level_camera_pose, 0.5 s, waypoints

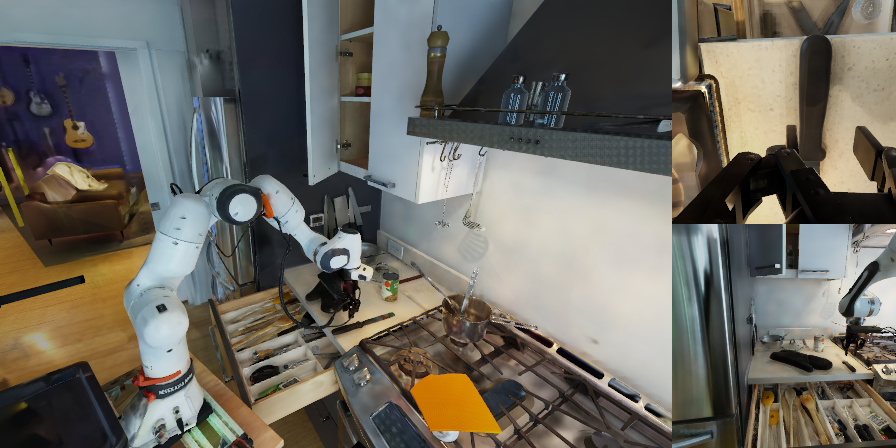R 47 780 1017, 0 100 0, -44 0 90, 46. Camera 867, 0 38 93, 100 0 0
R512695504500600500456500590046

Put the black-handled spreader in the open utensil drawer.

R514711505500600499456501590046
